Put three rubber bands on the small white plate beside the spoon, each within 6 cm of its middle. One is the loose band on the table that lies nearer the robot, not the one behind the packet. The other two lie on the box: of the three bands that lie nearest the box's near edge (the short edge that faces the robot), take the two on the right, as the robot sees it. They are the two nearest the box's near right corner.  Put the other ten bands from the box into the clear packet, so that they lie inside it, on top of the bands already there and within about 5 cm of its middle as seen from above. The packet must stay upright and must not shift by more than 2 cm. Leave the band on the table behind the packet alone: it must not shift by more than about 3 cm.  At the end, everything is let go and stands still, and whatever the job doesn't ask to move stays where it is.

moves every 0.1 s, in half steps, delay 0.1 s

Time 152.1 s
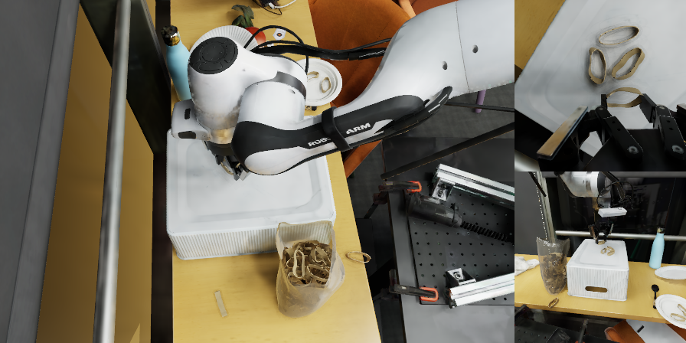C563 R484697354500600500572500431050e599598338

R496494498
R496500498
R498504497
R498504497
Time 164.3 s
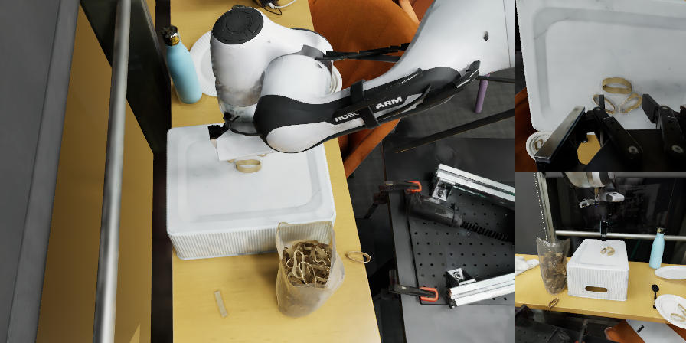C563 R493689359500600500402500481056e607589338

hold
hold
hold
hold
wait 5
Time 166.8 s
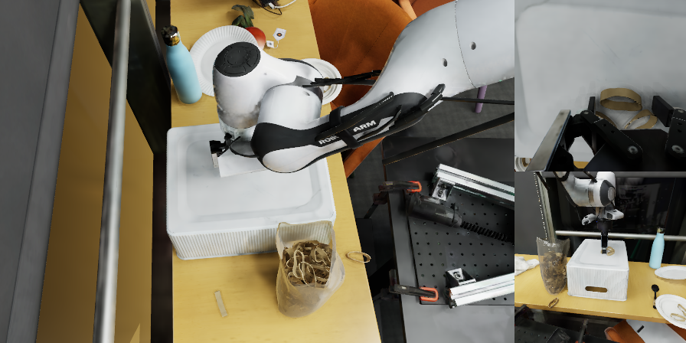C563 R492707359500600500402500481078e601595339

R506502498500500500460
R506502498500500500460
R506502498500500500460
R506502498500500500460
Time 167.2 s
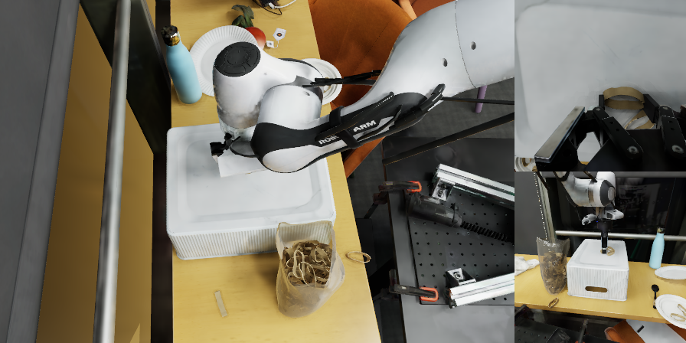C563 R492707359500600500402500481056e601595339

R506502498500500500460
R506502498500500500460
R506502498
R506502498
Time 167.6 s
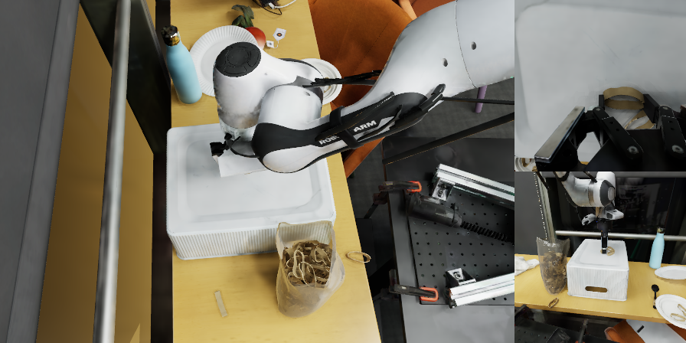C563 R492707359500600500402500481056e601595339

R506502498
R506502498
R506486498
R506470498
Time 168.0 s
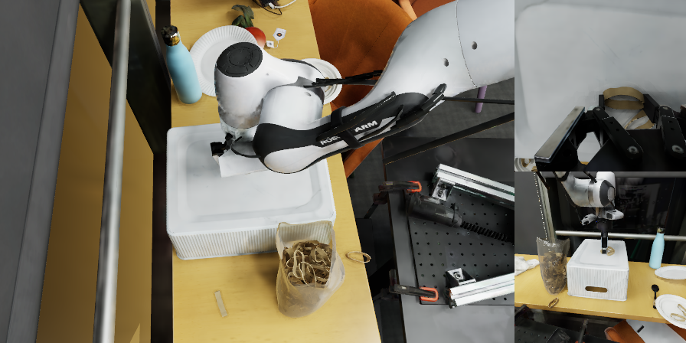C563 R492707359499600501402499481056e602594339

R506444498
R504420499
R504428499
R503446500
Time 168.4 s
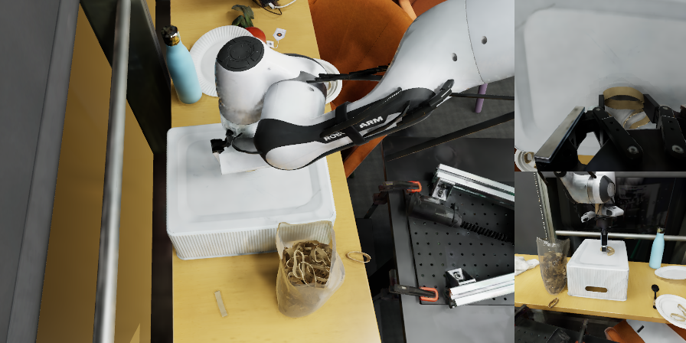C563 R493702359499600501402499481056e603593339

R503468500
R501486502
R500492500
R500490500
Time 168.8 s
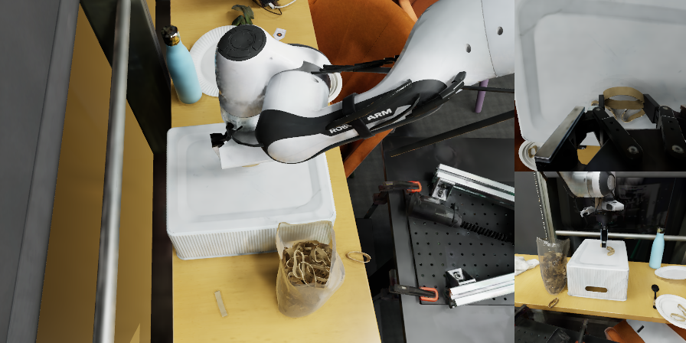C563 R493698359499600501402499481056e605590339

R498490501
R496488501
R494490502
R491492502
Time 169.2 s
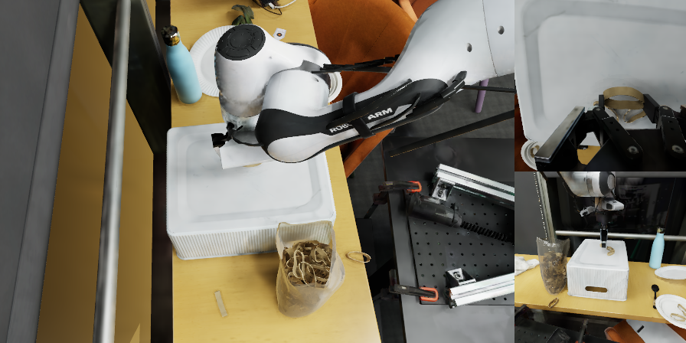C563 R494697359500600500402500481056e605590338

R494496502
R496500501
R498504501
R498506501
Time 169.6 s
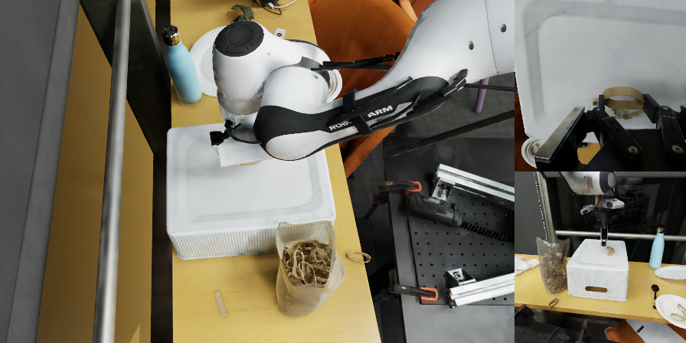C563 R493696359500600500402500481056e605590338

R498506501
R498506501
R498506501
R498506501
R498504501
R496502501
R496500501
R496500501
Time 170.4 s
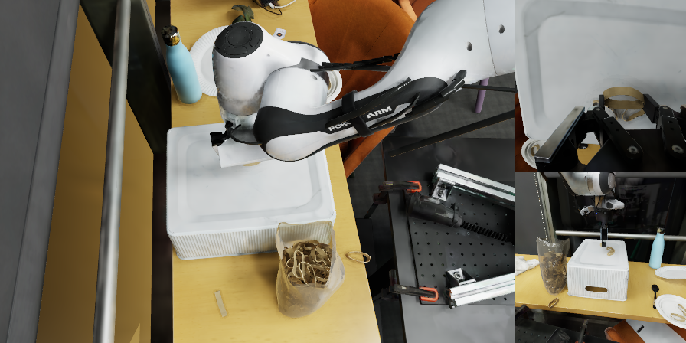C563 R493696359500600500402500481056e605591339

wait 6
R511486481497484500490
R520472461494468499490
R531456445493456498490
R545444437492450496490
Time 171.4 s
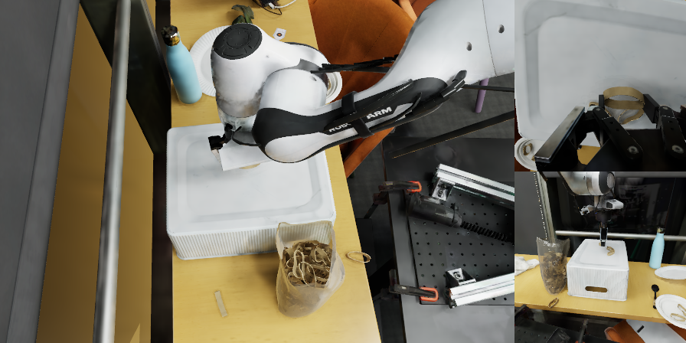C563 R493696356500600499404499472056e605590339

R558436434493446495490
R565436434493444495490
R571440435494444492490
R572444436494446492490
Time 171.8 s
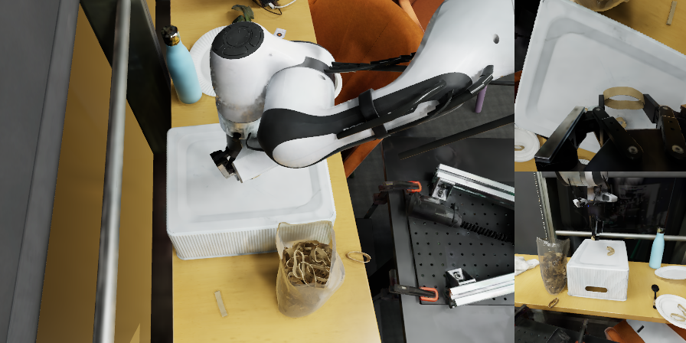C563 R495688346502600495415499448056e608587337

R570450437494448492490
R570456440495448494490
R570466437497448492490
R570472437497450492490
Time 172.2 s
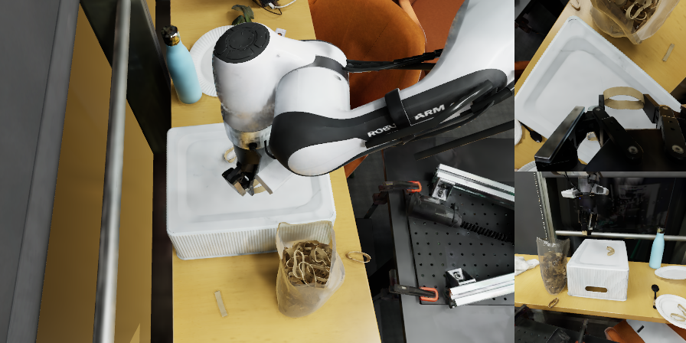C563 R501681336506600493432499427056e612583335

R570480437498450491490
R572486439498450491490
R572492439499450493490
R570494440501448492490
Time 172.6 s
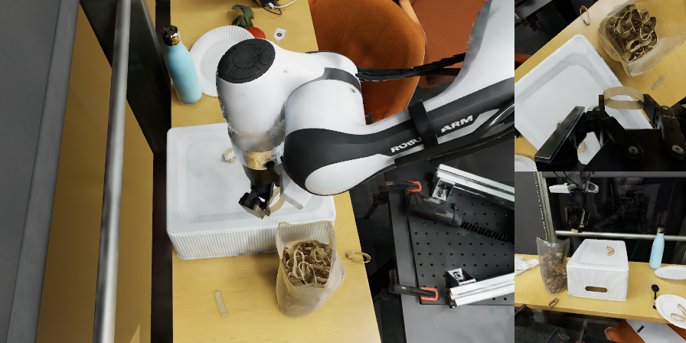C563 R507678326511599491452498412056e615580333

R570496440504448492490
R568496441505448493490
R568502444505448493490
R571506447507448492490
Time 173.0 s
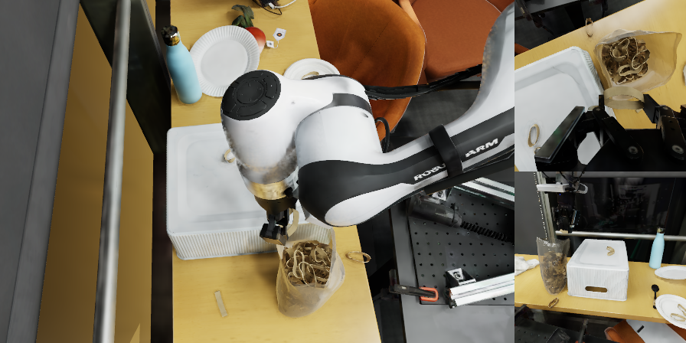C563 R513678314516598492476497403056e617579331

R570522460507448492490
R568536470508448494490
R561552488508460494490
R553564499508472497490
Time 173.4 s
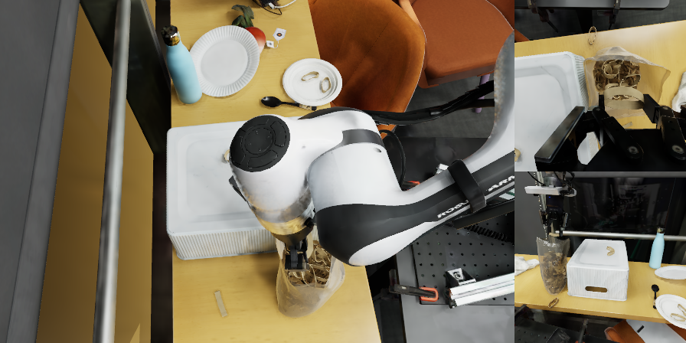C563 R520682306522598497501497400056e617578329

R540572509506484501490
R531580511505490503490
R523574510505494503490
R517568512505496503490
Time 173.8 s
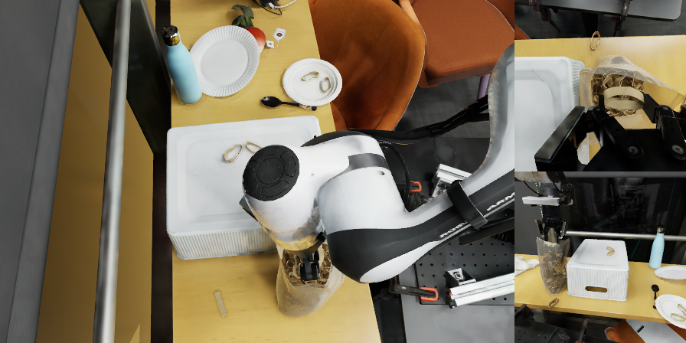C563 R525691305524597499508497400056e617579328

R511546511505496503490
R507526512507498505490
R505512513507498505490
R507506512507498505490
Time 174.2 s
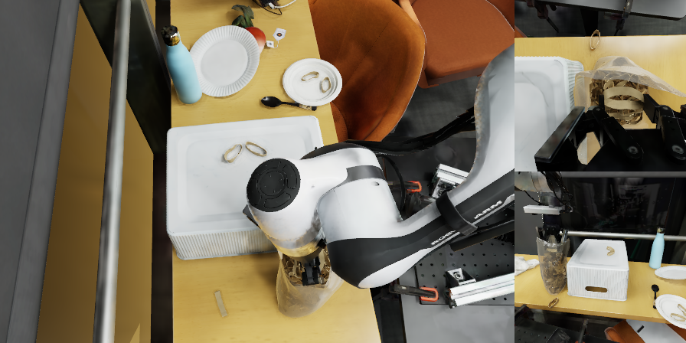C563 R526697305524597499509497400056e615580328

R507506512507498505514
R507506512507498505506
R509504511505498503506
R511500507
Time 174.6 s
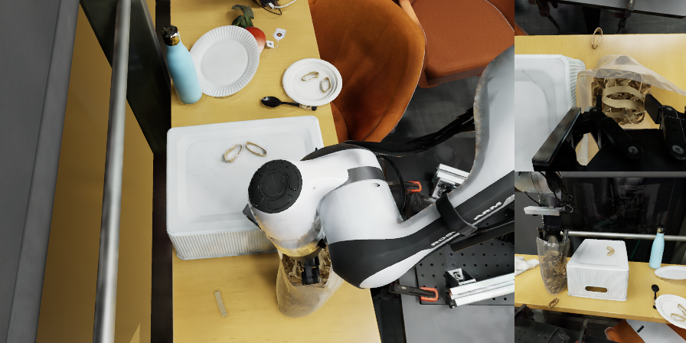C563 R526698306523597500510498401062e615580328

R508496504
R506492501
R503494500
hold
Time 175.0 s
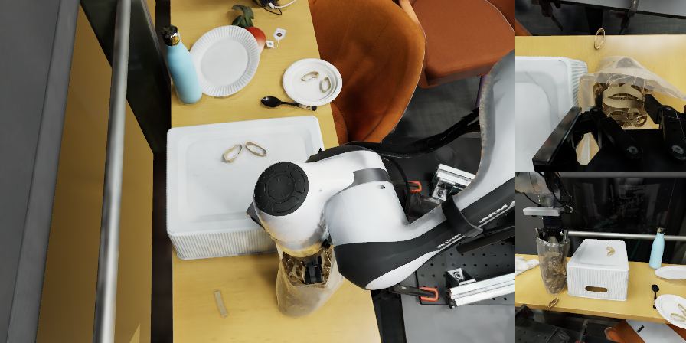C563 R527698306522597502511500401062e616579328

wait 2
R499504498
R499480498
R500456500
R480426500499508506500
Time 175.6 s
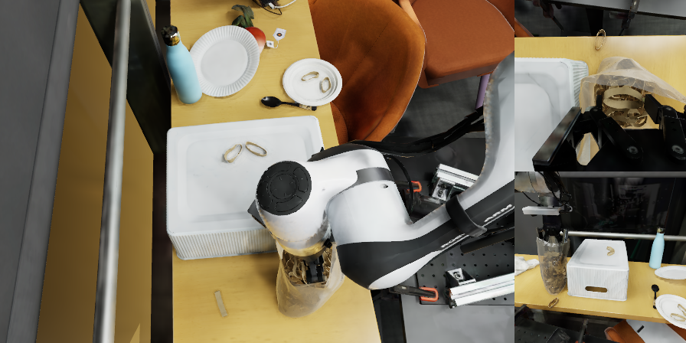C563 R527697306522598502510500401062e618578328

R463400498497514510500
R441394496498524517500
R427398491496532521500
R419408487496538524500
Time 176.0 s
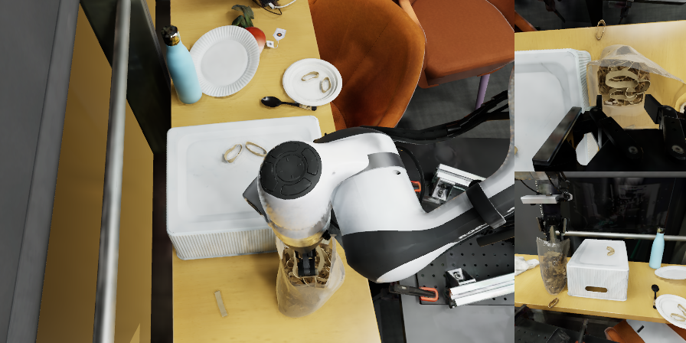C563 R521685307513599503503502400062e621576327

R411418483495540527500
R434448483495528519500
R459472484495516509500
R479492489496508501500
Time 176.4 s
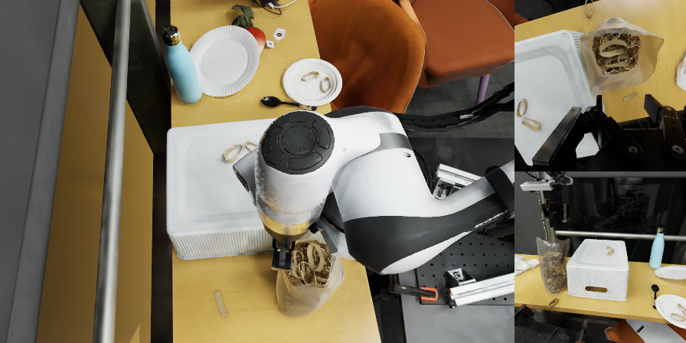C563 R510674306500600502486502401062e623574327

R487498493
R488500494
R488500491
R488500491
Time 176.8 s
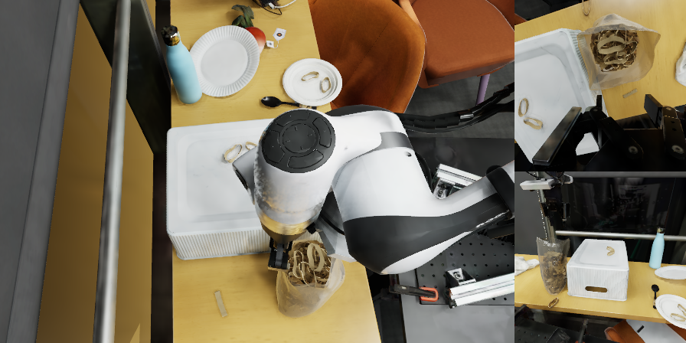C563 R509673306499600502484502401062e623574326

R493502491
R497504492
R500504497
hold
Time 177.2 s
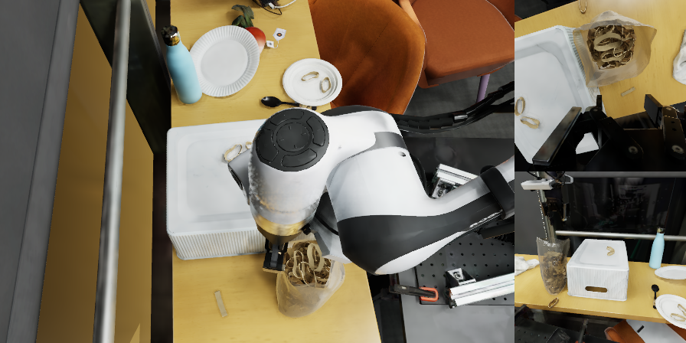C563 R508673305499600500484500401062e622575327

R504498499
R506496501
R503496500
R504498502
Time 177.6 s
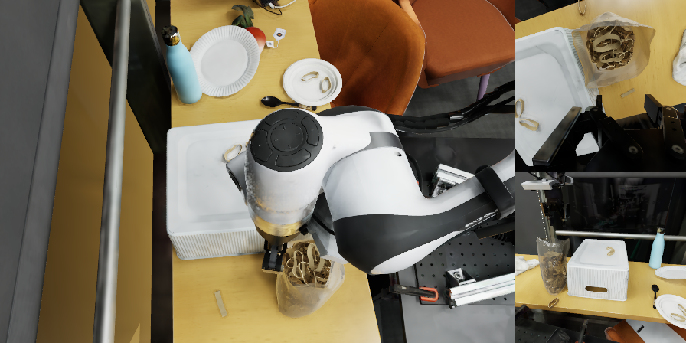C563 R508673305500600500483500401062e621576327

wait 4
R488508537498504501500e496502508
R460532628497520500500e471520528
R434562747496538501500e444542554
R438558716496532501500e444542549
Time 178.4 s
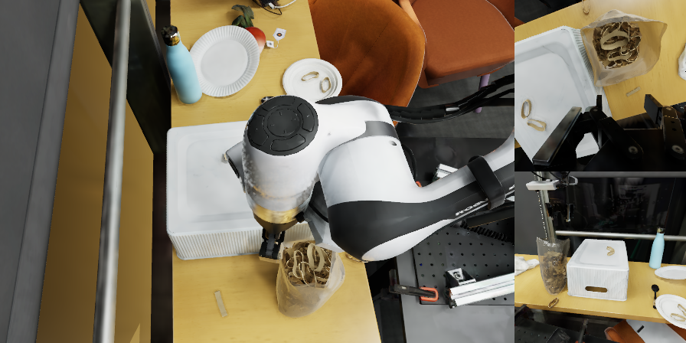C563 R506674314501600500478500403062e620576328

R433580771497538502500e428562567
R445584777501540504500e426570568
R455564698501528504500e443558550
R464552655502520506500e452550540
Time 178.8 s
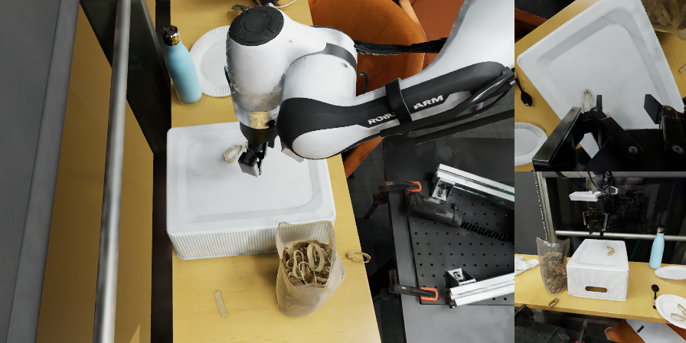C563 R502684356502600499458500409062e613582336

R467530572502510506500e469534522
R470514526502504506500
R472506504
R477504500
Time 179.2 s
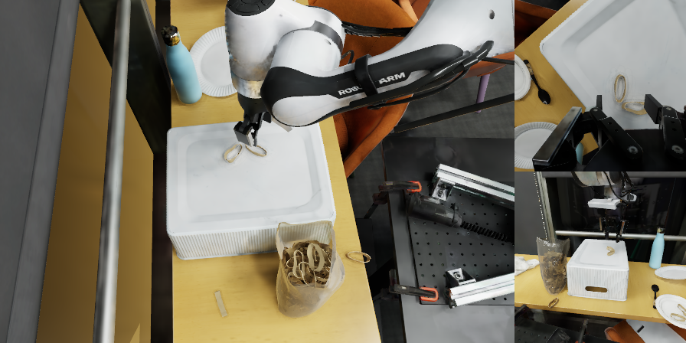C563 R500688370502600500452501412062e609586341

R480506500
R483508501
R486510501
R488508501
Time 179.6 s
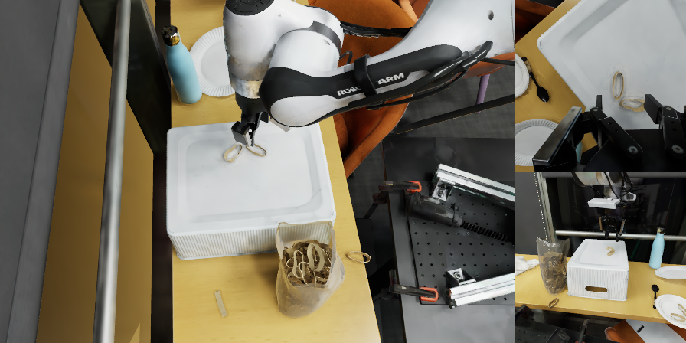C563 R498688370501600500453501412062e609587341

R494506502
R497502502
hold
R502496503
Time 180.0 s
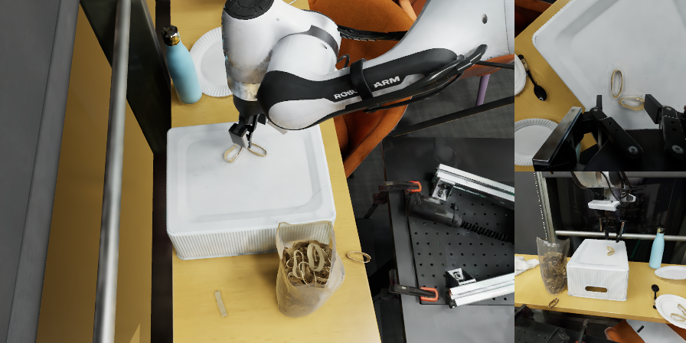C563 R497690370500600500453500412062e608588341

R502496503
hold
hold
hold
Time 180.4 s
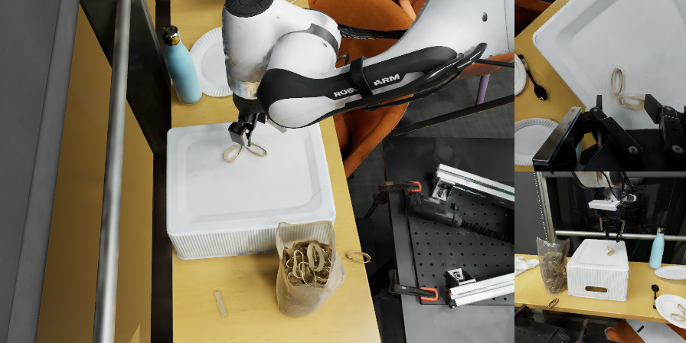C563 R497689370500600500452500412062e608588341

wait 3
R503518500500500500482
R502538499500500500482
R502558499500500500485
R500572500500500500494
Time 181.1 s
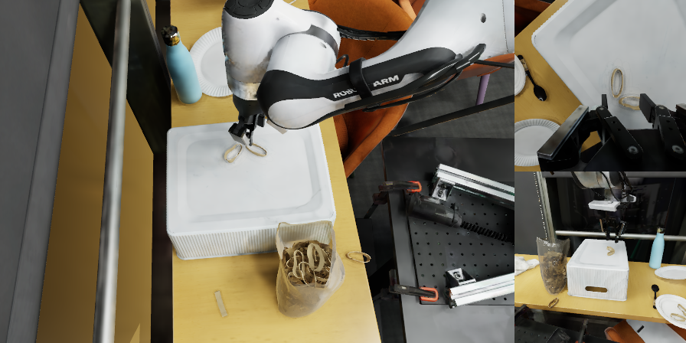C563 R497691370500600500452500412046e607588341

R500574500
R500570500
R500558500
R500548500
